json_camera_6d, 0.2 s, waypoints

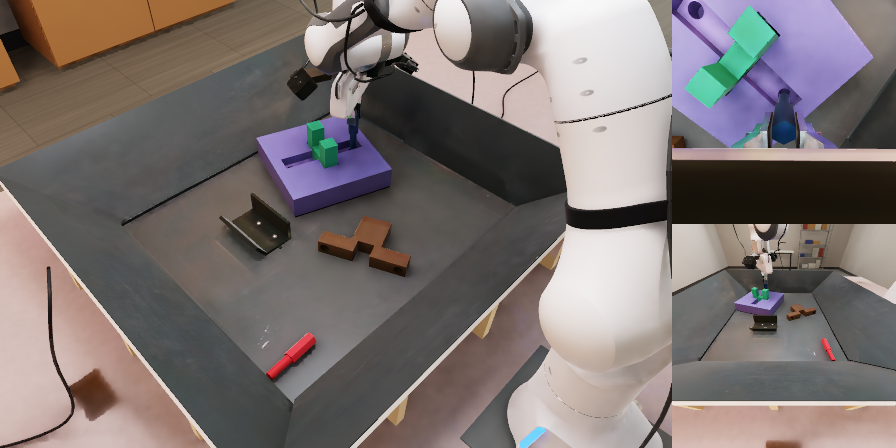R 38 -231 1164, 0 70 72, 34 -67 65, 20. Camera 803, 0 -70 -72
{"arm": {"position": [0.038, -0.231, 1.164], "rotation": [-0.939, -0.246, 0.241, 0.345, -0.673, 0.654], "gripper": 0.020}}

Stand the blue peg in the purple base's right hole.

{"arm": {"position": [0.037, -0.223, 1.175], "rotation": [-0.935, -0.254, 0.249, 0.355, -0.672, 0.650], "gripper": 0.000}}
